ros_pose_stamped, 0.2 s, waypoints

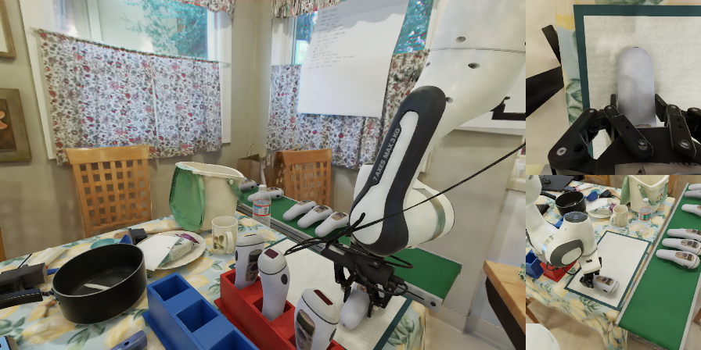R 438 -31 24, -1 0 -100, 94 -35 -1, 51. Camera 456 521 471, 39 -88 -27, -91 -41 4
pose: {position: {x: 0.4378, y: -0.0313, z: 0.0236}, orientation: {x: -0.822, y: -0.569, z: 0.001, w: 0.003}}
gripper: {position: 0.0507}

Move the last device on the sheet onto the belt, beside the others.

pose: {position: {x: 0.4418, y: -0.0404, z: 0.0536}, orientation: {x: -0.820, y: -0.573, z: 0.002, w: 0.001}}
gripper: {position: 0.0104}
